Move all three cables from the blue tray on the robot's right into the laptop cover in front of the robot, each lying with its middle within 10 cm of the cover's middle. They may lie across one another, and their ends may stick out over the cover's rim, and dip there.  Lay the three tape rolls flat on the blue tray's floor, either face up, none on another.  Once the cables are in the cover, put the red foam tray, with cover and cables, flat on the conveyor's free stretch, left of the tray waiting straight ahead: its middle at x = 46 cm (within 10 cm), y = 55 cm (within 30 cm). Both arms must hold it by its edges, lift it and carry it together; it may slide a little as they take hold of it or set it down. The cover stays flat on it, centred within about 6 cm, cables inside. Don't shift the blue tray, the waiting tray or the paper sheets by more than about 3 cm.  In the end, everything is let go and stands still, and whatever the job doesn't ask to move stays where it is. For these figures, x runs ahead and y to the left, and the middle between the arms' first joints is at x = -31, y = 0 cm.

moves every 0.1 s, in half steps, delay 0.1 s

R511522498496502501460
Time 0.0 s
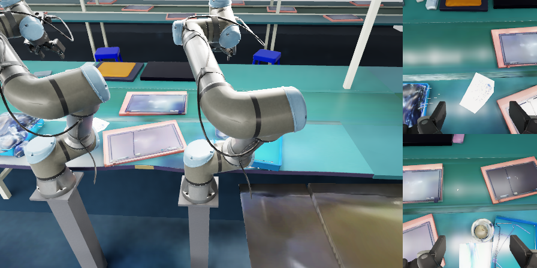C536 R518608547504587550600499494088 L334608554501587549600501496087

R520546494492504503460
R536584489485508506460
R547606487480508506460
R555624484476510507465
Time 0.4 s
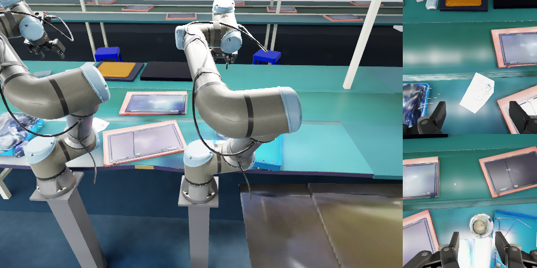C536 R523621546503591542600501490044 L334608554501587549600501496087

R555626484477510509474
R555628484477512509490
R557628485477512509500
R556628483474510508500
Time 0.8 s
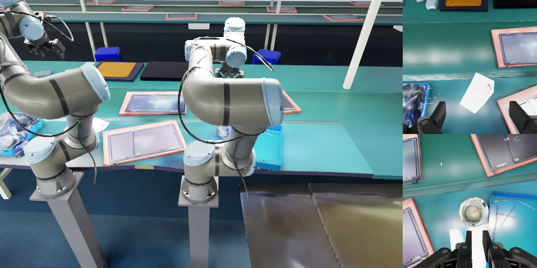C536 R533644543501596528598504483018 L334608554501587549600501496087

R556628483475510510500
R556628483475510510500
R556628483477512509500
R552630484476512507500
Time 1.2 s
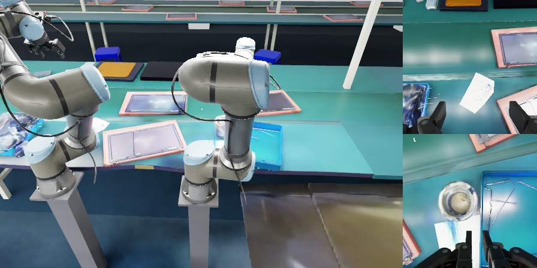C536 R544668540496599512597507476018 L334608554501587549600501496087

R549630486476512507500
R535628491485506506500
R523622494492502503500
R508596497
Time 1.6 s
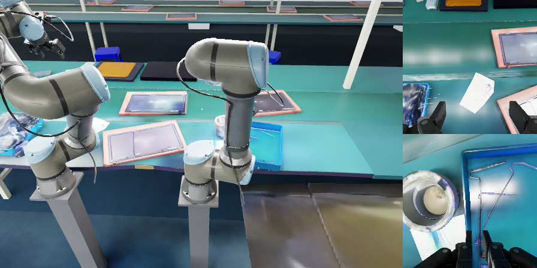C536 R550691538493600502595507470018 L334608554501587549600501496087

R503570498
R500534500
R500514500
hold
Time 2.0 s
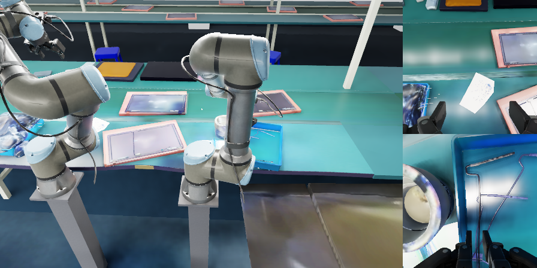C536 R551700537493600501595507470018 L334608554501587549600501496087

hold
R501526497
R501552494
R500570493
R501564494
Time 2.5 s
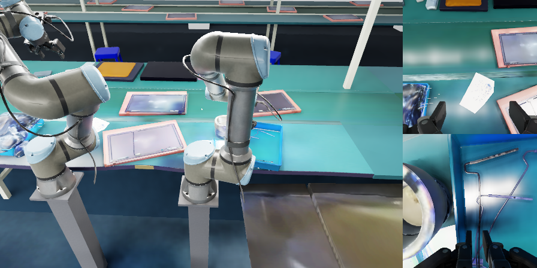C536 R551707537493600502595507470018 L334608554501587549600501496087

R501546494
R501530497
R502512499
R502506499
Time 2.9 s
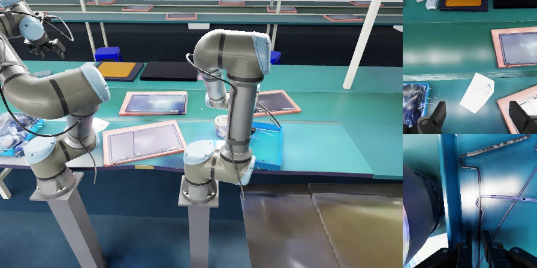C536 R551714536493600501595507470018 L334608554501587549600501496087

hold
hold
R502500499500502500482
R502500499500502500482
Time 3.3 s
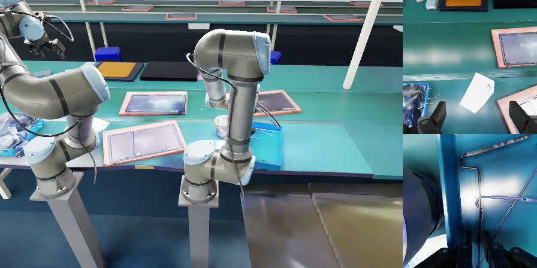C536 R551714536493600502595507470017 L334608554501587549600501496087

R500500500500502500484
hold
hold
hold
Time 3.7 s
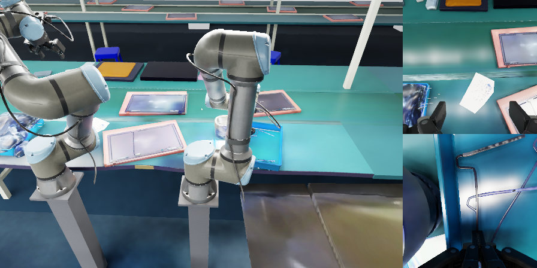C536 R551714536493600502595507469003 L334608554501587549600501496087

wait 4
R500480500
R500460500
R500424500
R501404502
R501394502
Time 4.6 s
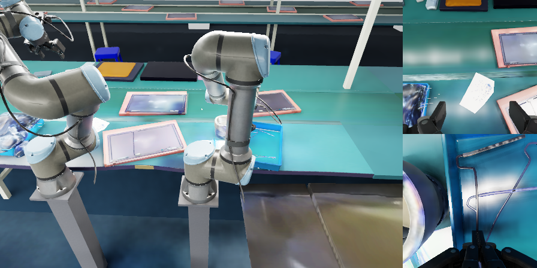C536 R551703536493600501595507469003 L334608554501587549600501496087

R501398502
R500422500
R501442502
R500474500
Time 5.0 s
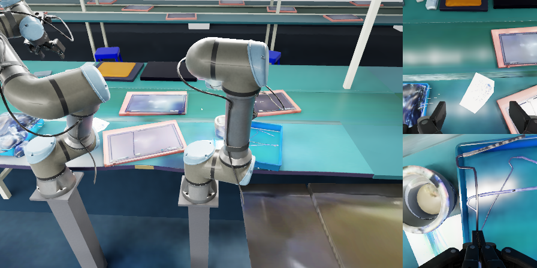C536 R551688536493600501595507469003 L334608554501587549600501496087

R501488502
hold
hold
R475500503500508500498
R447500505500518500498
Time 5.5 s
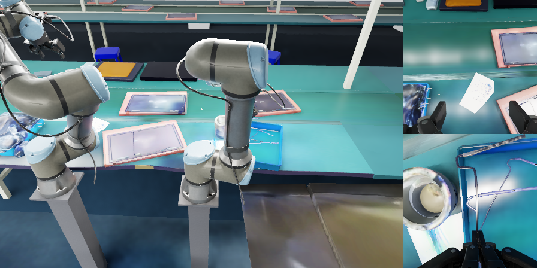C536 R550686536493600502595507468003 L334608554501587549600501496087

R402500506500532500498
R378500509502542499498
R359502510502548499498
R357502511500550500498
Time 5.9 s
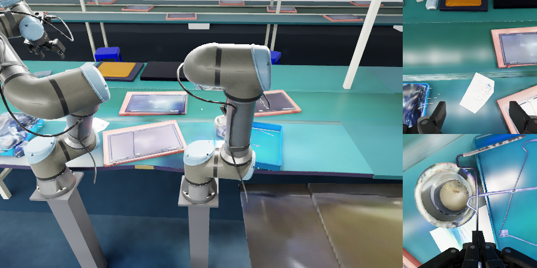C536 R530687538494600504584507447003 L334608554501587549600501496087

R356504509500550500498
R354502511500550500498
R354504511500550500498
R355502512500550500498
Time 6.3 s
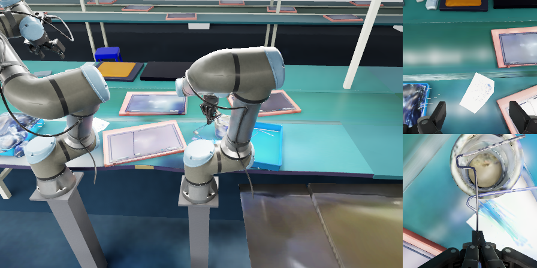C536 R503687540495600505563507423003 L334608554501587549600501496087

R356504509500550500498
R356502509500550500498
R354504511500550500498
R354502513500550500498
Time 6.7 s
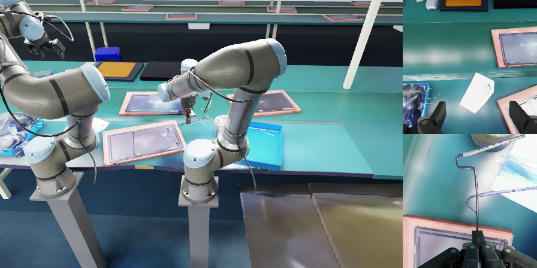C536 R476688541497600506535507407003 L334608554501587549600501496087

R353502512500550500498
R354502511500552500498
R355502512502552499498
R357504511502550499498
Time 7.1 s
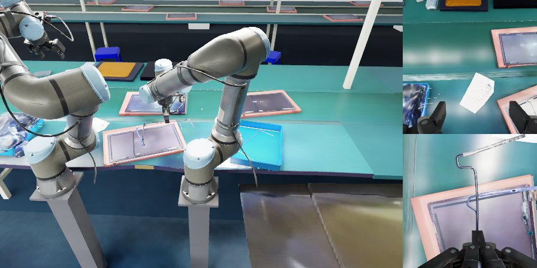C536 R449688543500600507503507400003 L334608554501587549600501496087

R386534511500538500498
R417564506500528500498
R461590503500514500498
R483592500
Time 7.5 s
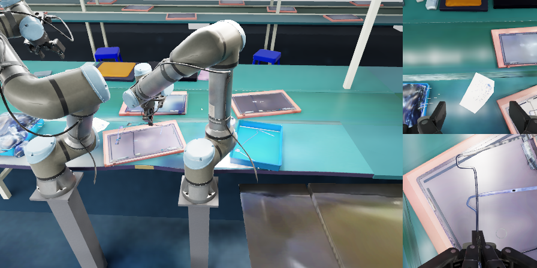C536 R432697545501600507483507402003 L334608554501587549600501496087

R502574499
R502552499
R502524499
R500510500
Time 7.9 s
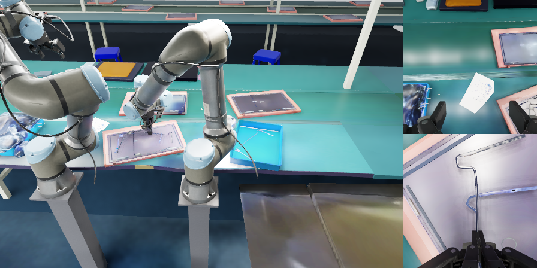C536 R432708545501600507483507402003 L334608554501587549600501496087

hold
hold
R501484502500500500516
R501466502500500500516
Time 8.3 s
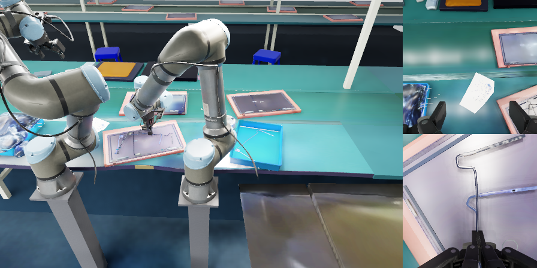C536 R432708544501600507483507402003 L334608554501587549600501496087

R510430500500498500515
R520408501
R568422500500486500500
R609452500497476499500
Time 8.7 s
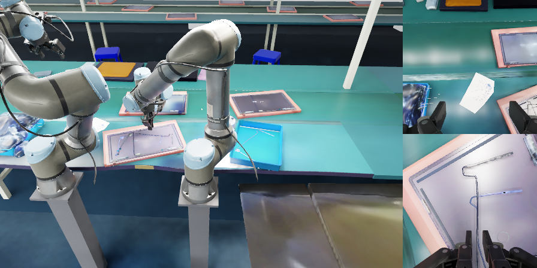C536 R436694545501600507485507401019 L334608554501587549600501496087

R649480497497468499500
R653484497497470499500
R657488496497470499500
R655488495497470499500
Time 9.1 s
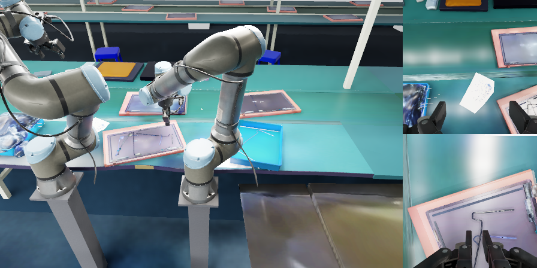C536 R464691544500600505505505400019 L334608554501587549600501496087

R655488495497468499500
R655488495499468498500
R656488497497468499500
R655490495497470499500
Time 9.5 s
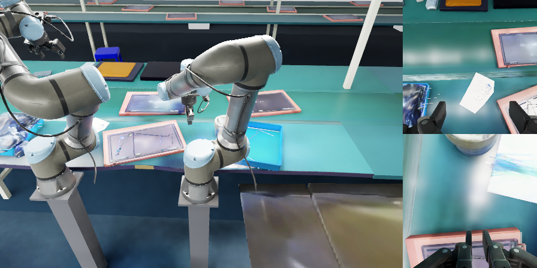C536 R492689543500600504526504403019 L334608554501587549600501496087

R655488495497470499500
R653488497499470498500
R654488498497468499500
R654488498497468499500
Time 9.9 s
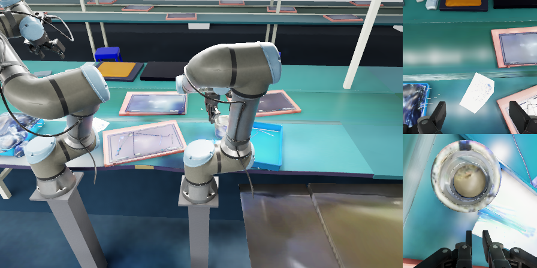C536 R520687543500600502544502410019 L334608554501587549600501496087

R655488495497468499500
R655488495497470499500
R649496494497470499500
R643502496497470499500
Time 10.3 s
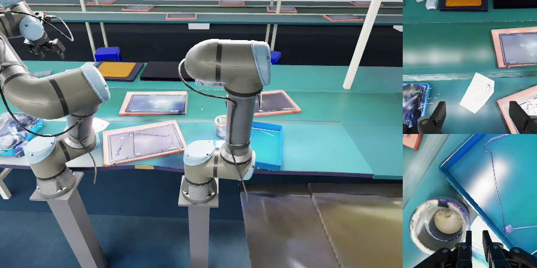C536 R548685543500600500561501421019 L334608554501587549600501496087

R604538496499478498500
R574566498500488500500
R530580498
R515570497
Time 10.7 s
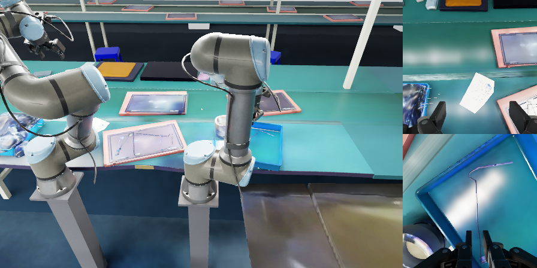C536 R563694542500600500569500427019 L334608554501587549600501496087

R500540500
R500516500
hold
hold
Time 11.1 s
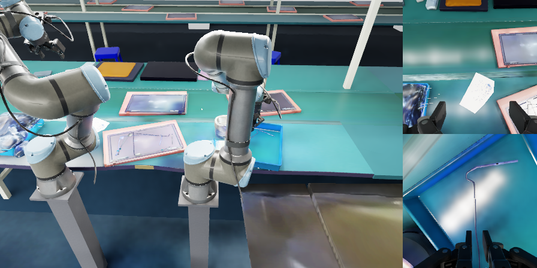C536 R563699542500600500569500427019 L334608554501587549600501496087

R500528500500498500500
R500556500
R500576500500496500500
R500572500
R500552500
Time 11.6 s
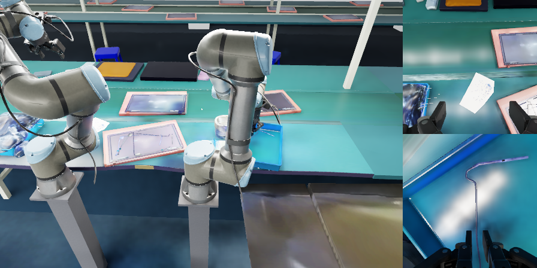C536 R564710542500600500570500428019 L334608554501587549600501496087

R499534498
R499512498
R499506498
R500500500
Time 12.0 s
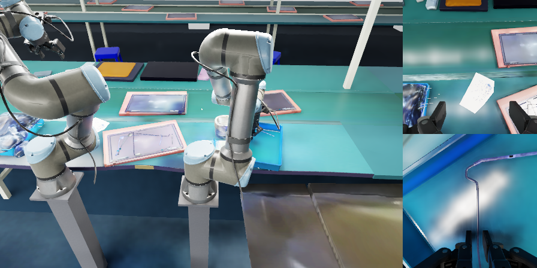C536 R563714542500600500570500428019 L334608554501587549600501496087

R500500500
R499488498
R500490500
R500492500
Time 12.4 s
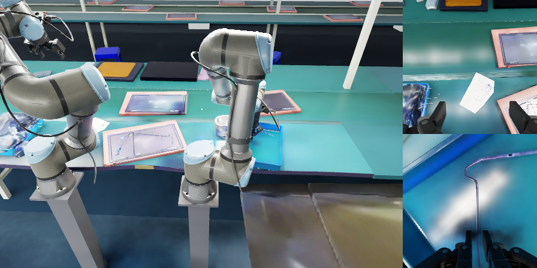C536 R563713542500600500570500428019 L334608554501587549600501496087

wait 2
R500502500
R500504500
R500504500
hold
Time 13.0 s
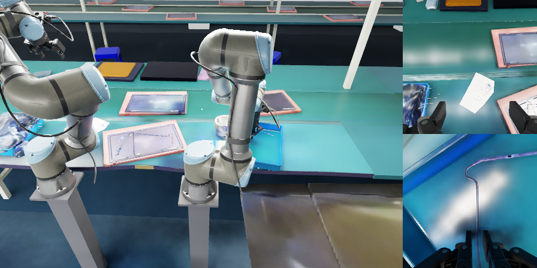C536 R563713542500600500570500428019 L334608554501587549600501496087

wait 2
R500504500
R500506500
R500506500
R500506500
hold
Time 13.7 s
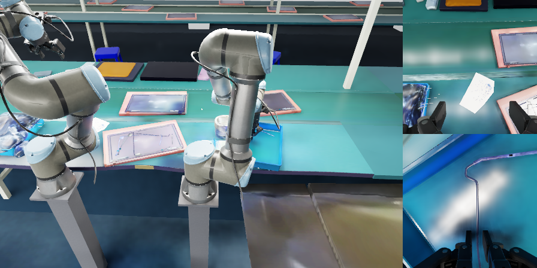C536 R563714542500600500570500428019 L334608554501587549600501496087

hold
hold
hold
R499500498500500500482
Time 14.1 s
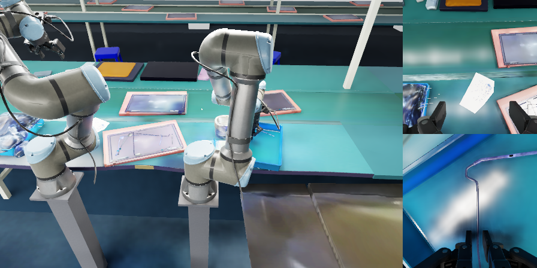C536 R563714542500600500570500428019 L334608554501587549600501496087

R499500498500500500482
R499498498500500500483
hold
hold
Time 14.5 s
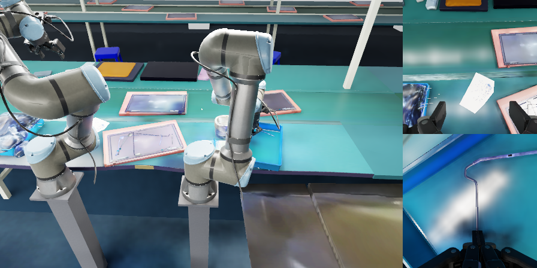C536 R563714542500600500570500429002 L334608554501587549600501496087

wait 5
R500480500
R500460500
R501422502
R501402502
R501392502
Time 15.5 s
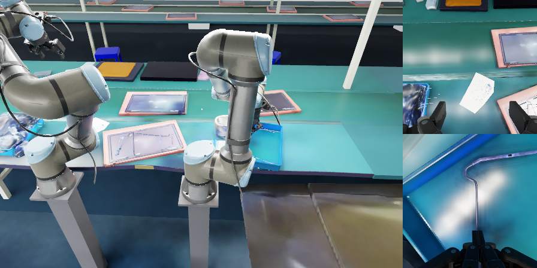C536 R563703542500600500570500429002 L334608554501587549600501496087

R501398502
R501422502
R501440502
R500472500
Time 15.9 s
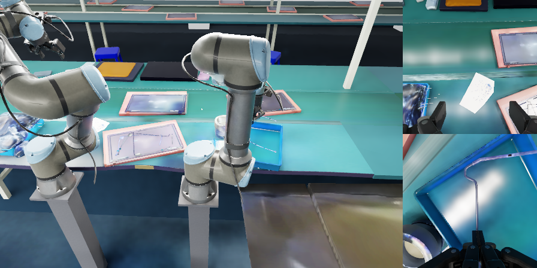C536 R563688542500600500570500429002 L334608554501587549600501496087

R501486502
hold
hold
R472498502500506500498
R443500503500514500498
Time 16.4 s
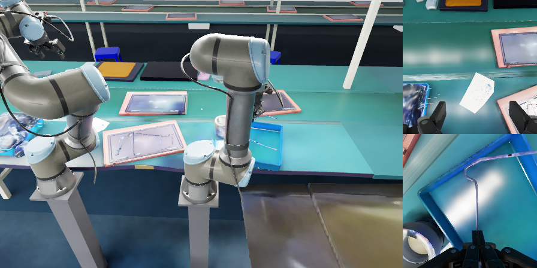C536 R563686542500600500569500428002 L334608554501587549600501496087

R396500504500524500498
R371502504500530500498
R349500507500534500498
R348502505500534500498
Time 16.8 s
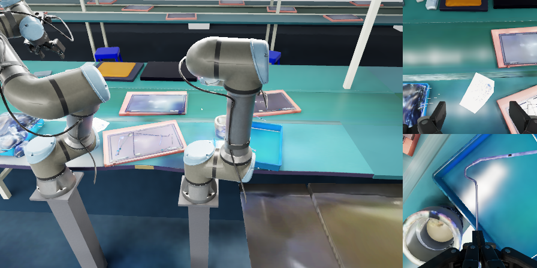C536 R541687543500600500556500417002 L334608554501587549600501496087

R346500506500534500498
R345502505500534500498
R346500506502536499498
R346502506502536499498
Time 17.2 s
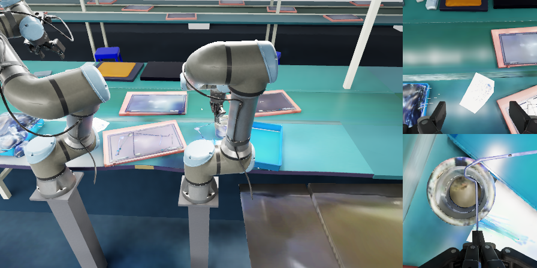C536 R512687544500600500536500407002 L334608554501587549600501496087

R348502505502536499498
R346502506501534502498
R347502503501534502498
R346502506500534500498
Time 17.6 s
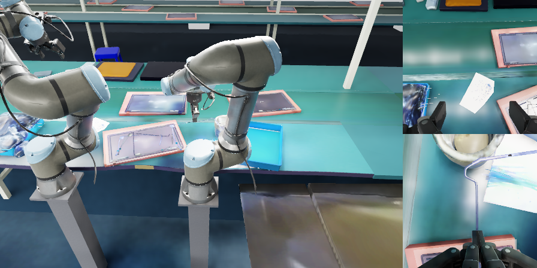C536 R484688544500600500514500401002 L334608554501587549600501496087

R345502507500536500498
R346502509500536500498
R346502506500534500498
R346500506500534500498
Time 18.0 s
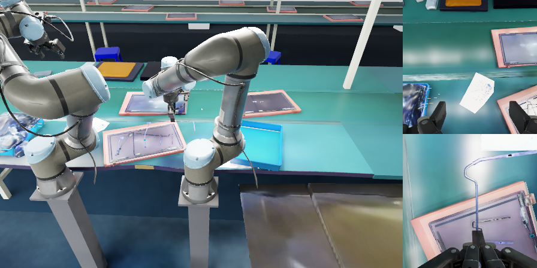C536 R456688545500600500492500400002 L334608554501587549600501496087

R371526506500528500498
R394550505500524500498
R446582503500512500498
R475592503500506500498
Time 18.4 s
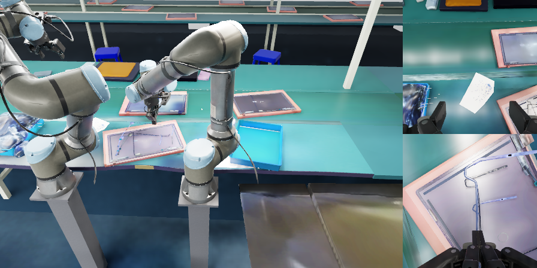C536 R435696546500600500477500403002 L334608554501587549600501496087

R503578501
R501554502
R503524501
R501512502
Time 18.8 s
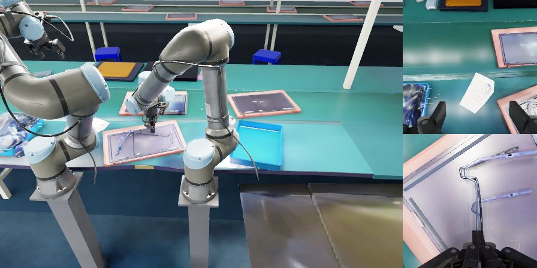C536 R435707546500600500477500403002 L334608554501587549600501496087

hold
hold
hold
R500498500500500500516
R500498500500500500516
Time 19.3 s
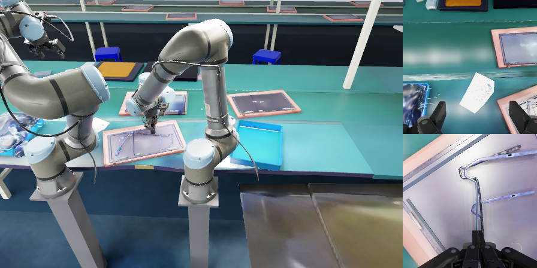C536 R436708546500600500476500403003 L334608554501587549600501496087

R500498500500500500515
R500496500
R500476500
R500456500
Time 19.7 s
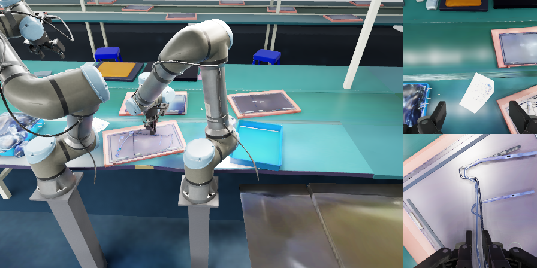C536 R436707546500600500476500403018 L334608554501587549600501496087

R511426502501496502500
R524412503501490502500
R569428508500464500520
R606456512500440500520
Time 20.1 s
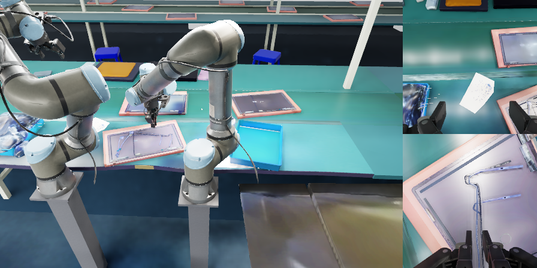C536 R439694547500600500481500402019 L334608554501587549600501496087

R637480515500424500518
R640484513500424500505
R640486513499426498500
R642486512500424500500
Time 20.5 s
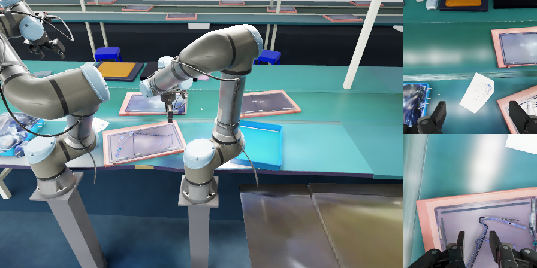C536 R466689550500600500532500405038 L334608554501587549600501496087

R640484513500424500500
R643484513500424500500
R641484514499426498500
R641484514500426500500
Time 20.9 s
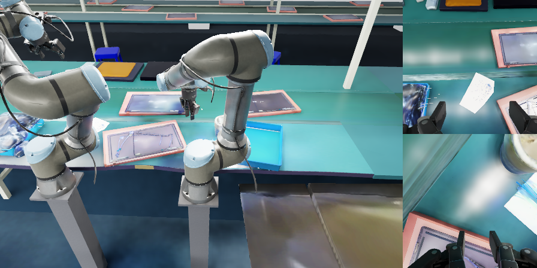C536 R491686553500600500572500431038 L334608554501587549600501496087

R634486515500428500500
R628486514500430500500
R597490511500446500500
R571492507500462500500
